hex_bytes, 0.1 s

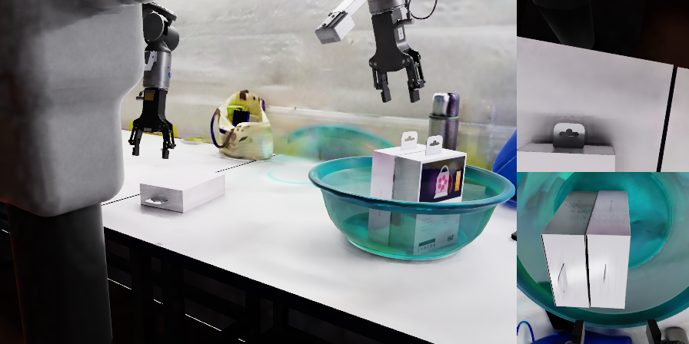R 242 71 827, 26 96 8, -52 7 85, 54. L -237 217 1035, -9 98 -20, -91 0 41, 69. Camera 333, 0 25 97, 100 0 0

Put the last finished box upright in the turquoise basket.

8008008008008008003C789475382D7E379282A006
